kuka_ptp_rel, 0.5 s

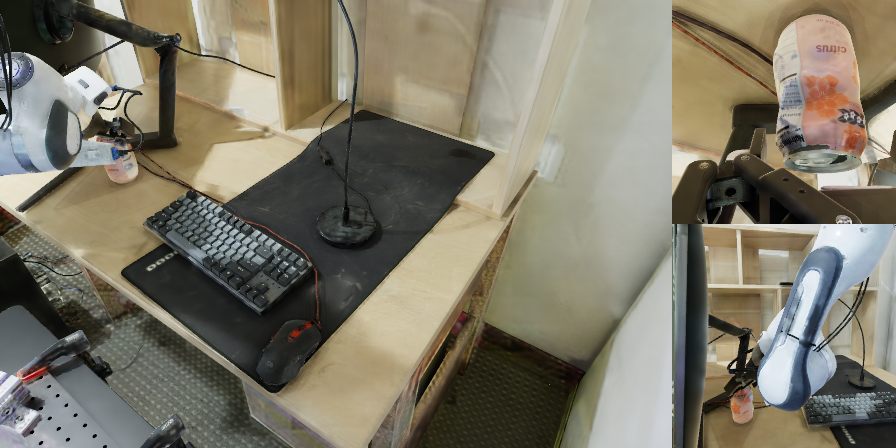R joints 41 33 0 -129 -2 205 0, 511 452 88, 50 45 -74, -66 75 1, 88. Camera 96 -487 614, 61 45 -66, 59 -81 0

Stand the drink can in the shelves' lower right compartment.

PTP_REL {A1 -0.05, A2 0.74, A3 0.03, A4 0.33, A5 -0.04, A6 0.32, A7 0.05}
